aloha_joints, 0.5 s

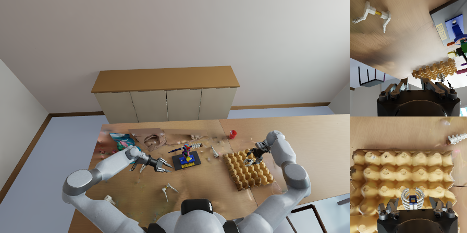R joints 36 35 -98 47 32 32 -76, 508 -511 98, -2 28 -96, 97 22 4, 69. L joints -49 -36 107 -94 116 22 -54, 413 83 210, -14 -82 -56, 96 -25 13, 28. Camera -54 53 1290, 66 -1 -75, -4 -100 -2
[-0.862, -0.623, 1.868, -1.638, 2.028, 0.378, -0.946, 0.31, 0.622, 0.603, -1.707, 0.818, 0.562, 0.551, -1.322, 0.77]

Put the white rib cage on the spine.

[-0.862, -0.623, 1.868, -1.638, 2.028, 0.378, -0.945, 0.32, 0.585, 0.611, -1.709, 0.811, 0.564, 0.560, -1.285, 0.78]
